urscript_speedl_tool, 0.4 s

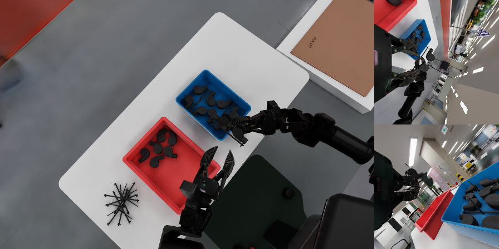R 146 870 196, -99 9 -9, 13 72 -68, 3. L 109 806 99, 43 22 88, 85 -43 -30, 46. Camera 1098, -2 97 23, 100 2 0

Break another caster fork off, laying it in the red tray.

speedl(in_tool([0.000, 0.000, 0.000, 0.00, 0.00, 0.00]), a=5) # right
rq_move(255) # right
speedl(in_tool([0.009, 0.039, 0.081, -0.09, 0.12, 0.01]), a=5) # left
rq_move(133) # left
